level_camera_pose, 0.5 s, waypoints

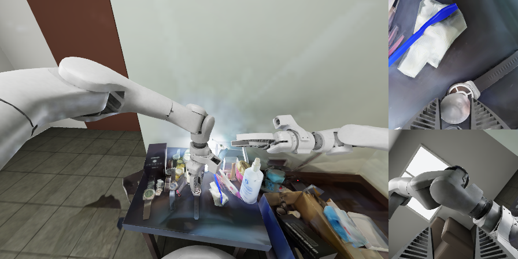R 153 298 395, -100 0 0, 0 82 58, 58. L 14 588 427, -4 100 -5, -57 -7 -82, 41. Base. Camera 618, 0 54 84, 100 0 0
R538574349400500500500582558058 L503647357496600495443493418041 B500500500

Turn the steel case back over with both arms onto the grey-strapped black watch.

R538574349400500500500582558059 L504645354496600494442493419034
